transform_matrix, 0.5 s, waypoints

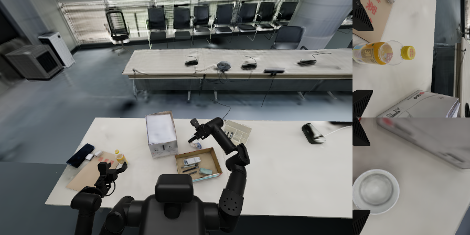R 592 -153 109, 27 24 -93, 58 -81 -4, 106. L 348 421 176, 82 6 -57, 7 -100 1, 99. Camera -106 -34 1166, 67 3 -74, 1 -100 -3
right matrix: 0.766 0.582 0.272 0.592 0.530 -0.812 0.245 -0.153 0.364 -0.043 -0.931 0.109; gripper: 0.106
left matrix: 0.564 0.073 0.822 0.348 0.047 -0.997 0.057 0.421 0.824 0.007 -0.566 0.176; gripper: 0.099

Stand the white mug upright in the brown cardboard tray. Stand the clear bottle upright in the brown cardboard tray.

right matrix: 0.754 0.597 0.273 0.607 0.559 -0.802 0.208 -0.175 0.343 -0.004 -0.939 0.111; gripper: 0.107
left matrix: 0.565 0.082 0.821 0.348 0.046 -0.997 0.068 0.433 0.824 -0.001 -0.567 0.180
